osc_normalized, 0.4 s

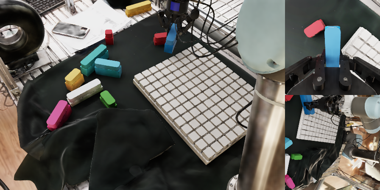R 620 -191 100, 0 0 -100, -87 -50 0, 32. Camera 133 387 716, 45 -40 -80, -65 -76 2

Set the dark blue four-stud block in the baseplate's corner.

[-0.203, -0.102, -0.027, -0.001, 0.000, -0.522, 0.99]
